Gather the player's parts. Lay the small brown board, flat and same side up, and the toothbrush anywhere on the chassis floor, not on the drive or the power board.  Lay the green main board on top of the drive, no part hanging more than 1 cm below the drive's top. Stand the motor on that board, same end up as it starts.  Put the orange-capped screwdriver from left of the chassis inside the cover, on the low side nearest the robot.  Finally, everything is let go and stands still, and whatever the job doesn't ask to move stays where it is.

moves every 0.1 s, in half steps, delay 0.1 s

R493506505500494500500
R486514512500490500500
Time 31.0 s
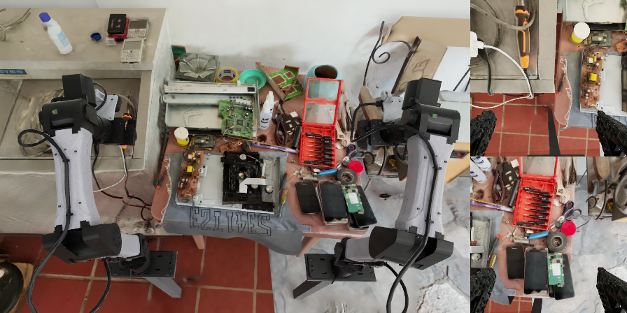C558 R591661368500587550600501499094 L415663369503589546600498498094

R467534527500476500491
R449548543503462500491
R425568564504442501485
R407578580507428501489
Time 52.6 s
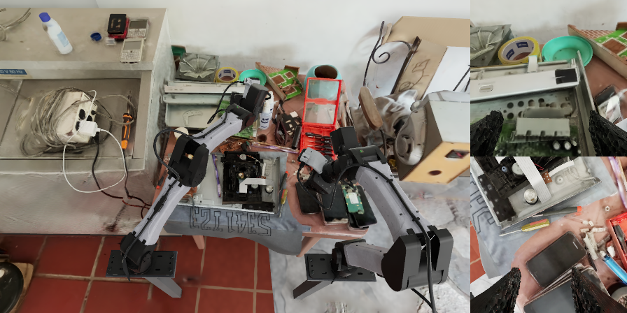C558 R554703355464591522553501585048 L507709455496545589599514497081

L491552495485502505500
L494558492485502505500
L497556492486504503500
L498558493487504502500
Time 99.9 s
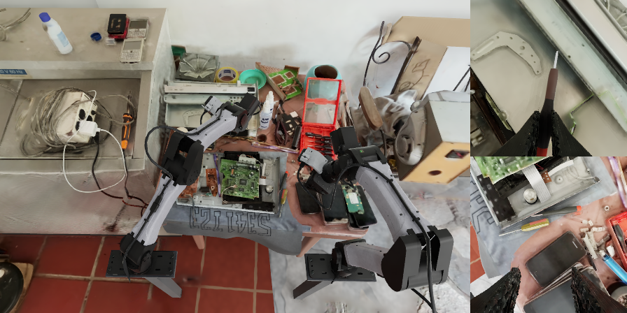C558 R555703355465591522553500585049 L475719435448557563559471575013

L503552506
L503554506
L503554506
L503554506
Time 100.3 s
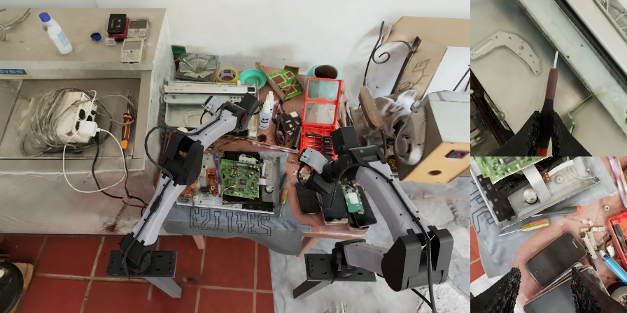C558 R555703355465591522553500585049 L475719435448557564559470575013

L503552503
L501540501
L501516501
L500500500500500500490
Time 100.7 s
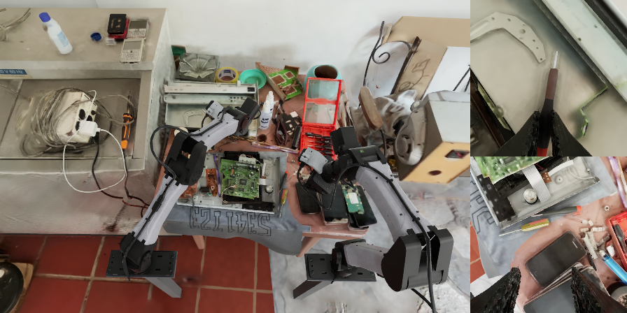C558 R555703355465591522553500585049 L476726435447558562560473576013

hold
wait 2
L500500500500500500522
L500500500500500500522
L500500500500500500518
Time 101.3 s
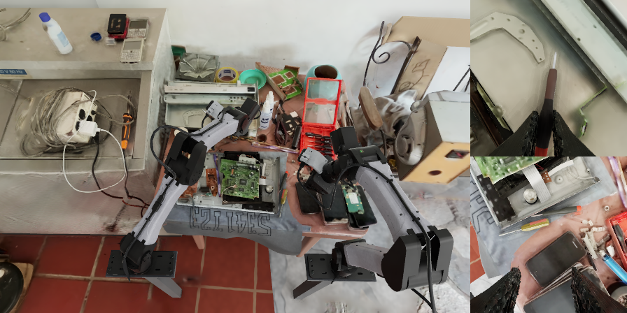C558 R555703355465591522553500585049 L476726435447558562560473576025

hold
hold
hold
hold
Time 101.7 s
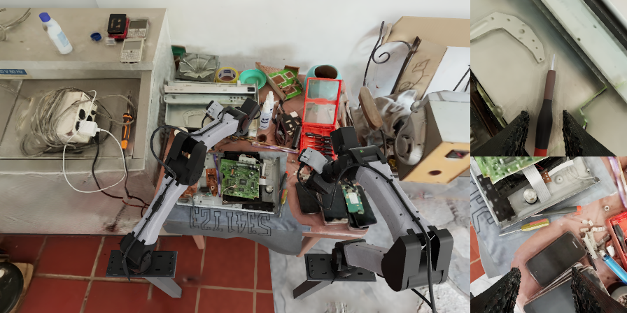C558 R555703355465591522553500585049 L476726435447558562560473576034

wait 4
L500498500
L501496499
L505476491
L511456485
L516428480
L523406472
R492504503 L515402454497506503500
R482506505 L502408439493510505500
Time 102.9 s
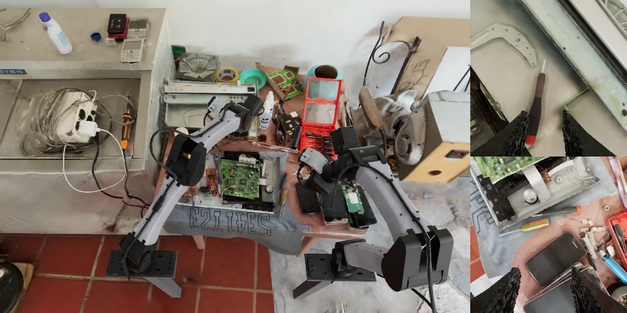C558 R555703355465591522553500585049 L479718435449558564559470575034

R458514510499496499495 L471414408483528509500
R437522518497496497495 L452400390480546506500
R409534533497496494489 L443386379480564501500
R393536548501498493491 L455380390486574495500
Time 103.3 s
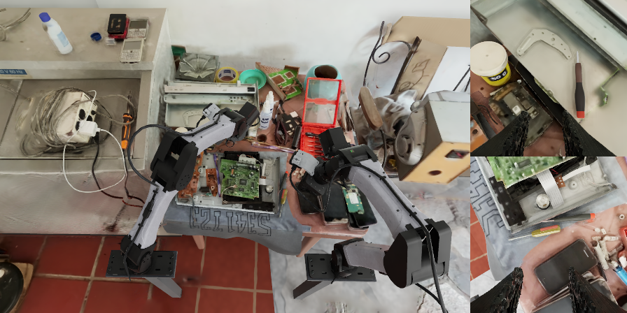C558 R547706354464592515548504588042 L472714416451564560571489570034

R399544556507500495492 L459396391484580494500
R410550562513504498500 L456416388479584499500
R443560556516508501500 L450432383475584504500
R464570548514510502500 L451438376473586505500
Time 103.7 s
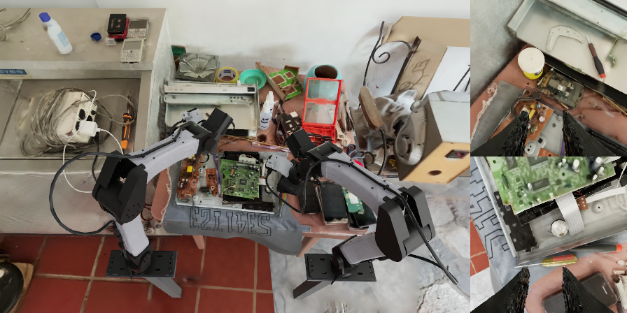C558 R533715356468594509543506590033 L461701396475572565591494542034

R483562536513510501500 L459446383475578504500
R490552529510506501500 L462460388475572507500
R490526526511504502500 L475480412478558507500
R490514523510504501500 L483494427479546508500
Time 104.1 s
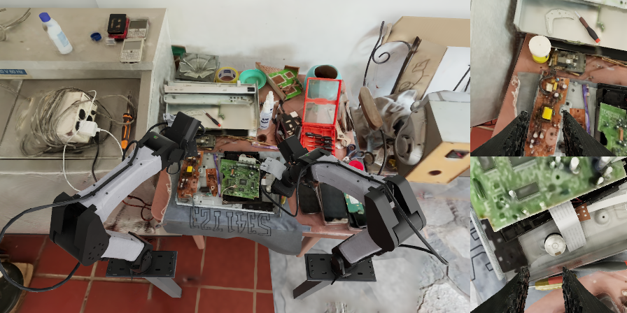C558 R530724359468594512546504589033 L453692381495578562599498511034

R494510519507504501500 L494500451485532505500
R496512513506504500500 L499500466490520502500
R498512511 L500494476496512499500
R499512510 L499490480500508497500
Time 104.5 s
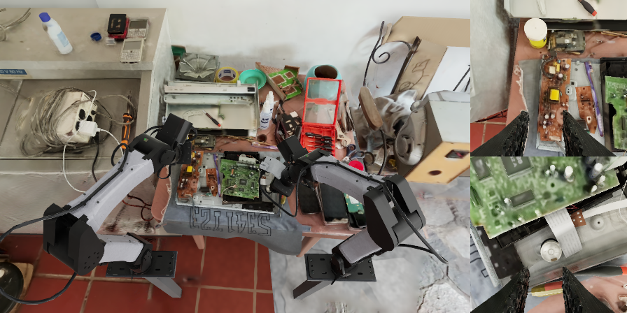C558 R530724360466593514546503589033 L451693375500583556600502498034

R499510507 L498488485501508496500
R499508504 L499488486504506496500
R500504503 L498488487503504497500
L498494493
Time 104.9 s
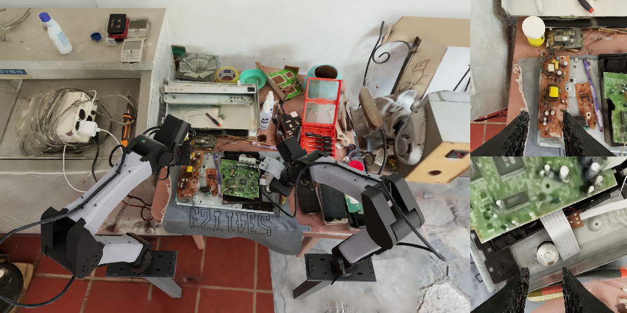C558 R529725361467593516547501588033 L451692374502583556600501495034

hold
hold
hold
hold
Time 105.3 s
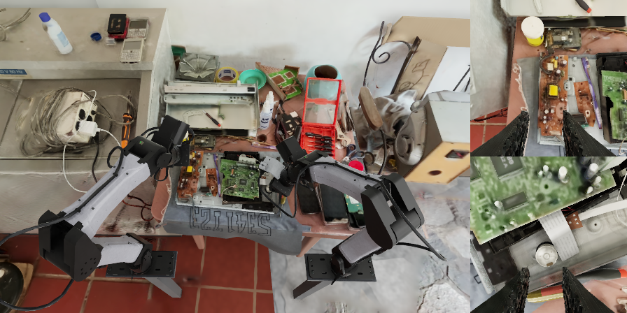C558 R529725362467593517547501588033 L451691373503583556600501494034

R499506499
R497512500
R497514500
R496516502
R494514503
R493512505
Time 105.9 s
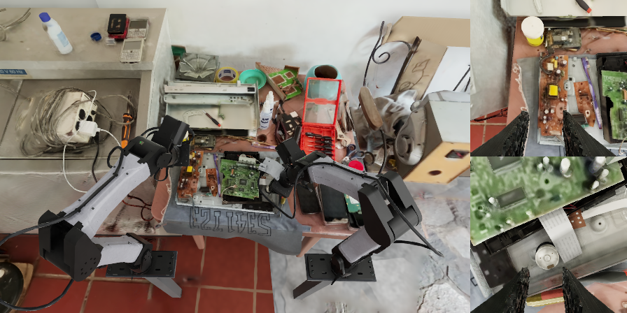C558 R529728361468593516547502588033 L451691373503583556600501494034

R494512503
R494514503
R497512503
R497514503
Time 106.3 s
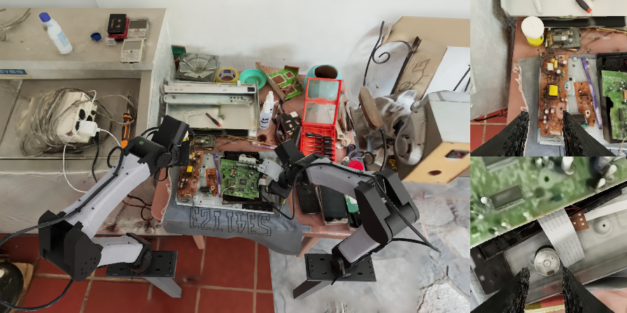C558 R529730362468593516547502588033 L451691373503583556600501494034

R497514503
R497512503
R497514503
R497514503
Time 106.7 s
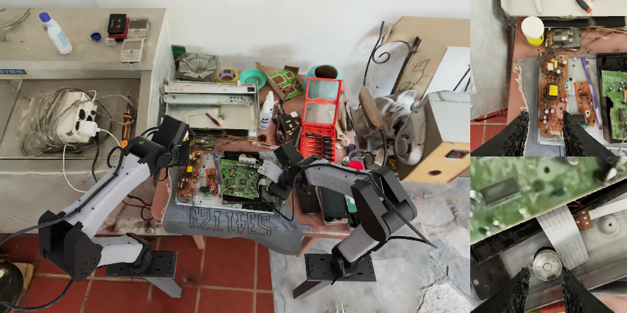C558 R529733362468593516547502588033 L451691373503583556600501494034

R497512503
R497508503
R500500500
hold
